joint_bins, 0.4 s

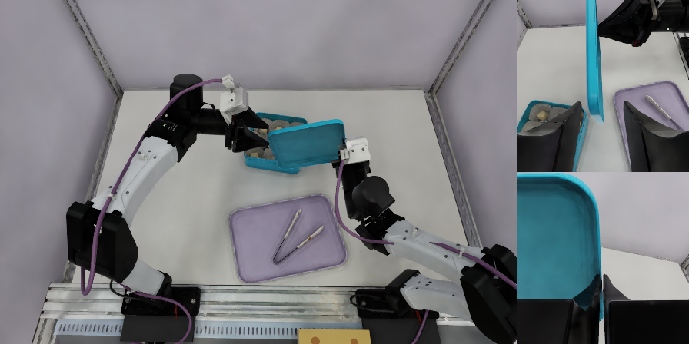R joints 37 68 25 51 32 -18, 338 -167 251, 99 9 13, 6 -97 22, 2. L joints -19 88 76 -12 67 26, 322 33 312, 4 -99 -15, -100 -3 -8, 41. Camera -160 18 965, 50 3 -86, 2 -100 -3

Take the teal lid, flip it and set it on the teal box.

128 129 130 127 128 128 0 127 129 130 126 127 128 119
